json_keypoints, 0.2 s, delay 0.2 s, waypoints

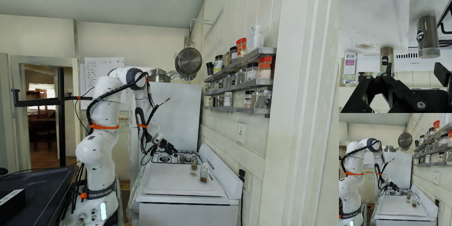R 494 139 119, 72 -45 -53, 54 84 1, 71. Camera 50 -588 506, 44 89 -8, 90 -44 5
{"arm": {"points": [407.9, 194.0, 183.1, 469.1, 101.0, 119.2, 518.4, 177.9, 119.7]}}

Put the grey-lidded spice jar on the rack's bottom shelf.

{"arm": {"points": [412.3, 238.8, 173.9, 475.5, 149.4, 106.7, 521.4, 228.7, 106.9]}}
